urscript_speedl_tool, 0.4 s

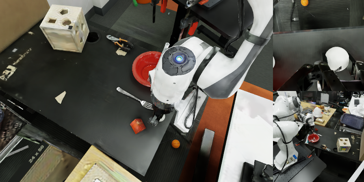R 85 632 225, 0 100 1, -55 1 -84, 37. Camera 653, 0 89 46, 100 0 0

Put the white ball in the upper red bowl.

speedl(in_tool([-0.088, -0.089, -0.153, -0.01, 0.02, -0.16]), a=5)
rq_move(150)
